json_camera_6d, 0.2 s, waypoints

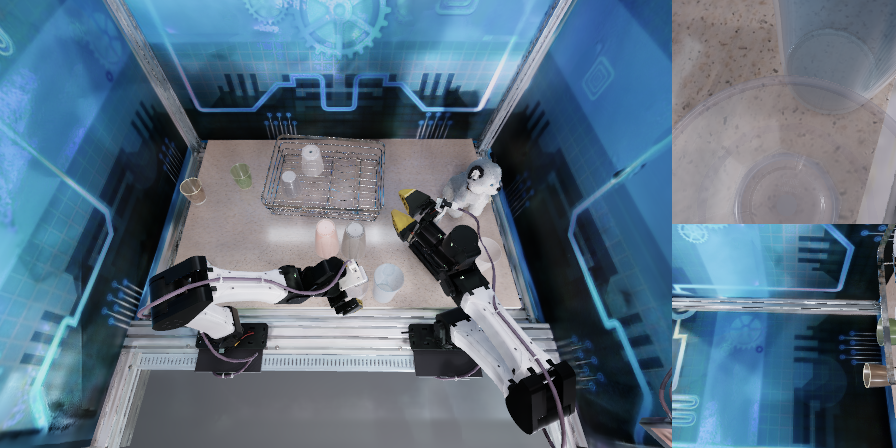R 158 -49 789, -62 -71 33, -2 44 90, 92. L 47 183 917, 64 16 75, 34 82 -47, 93. Camera 957, 0 -50 -87
{"right": {"position": [0.158, -0.049, 0.789], "rotation": [0.784, -0.549, 0.289, -0.023, 0.439, 0.898], "gripper": 0.092}, "left": {"position": [0.047, 0.183, 0.917], "rotation": [0.685, -0.556, -0.471, 0.341, 0.815, -0.468], "gripper": 0.093}}

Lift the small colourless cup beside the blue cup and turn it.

{"right": {"position": [0.158, -0.049, 0.789], "rotation": [0.784, -0.549, 0.289, -0.023, 0.440, 0.898], "gripper": 0.093}, "left": {"position": [0.055, 0.180, 0.918], "rotation": [0.668, -0.563, -0.487, 0.341, 0.813, -0.472], "gripper": 0.093}}
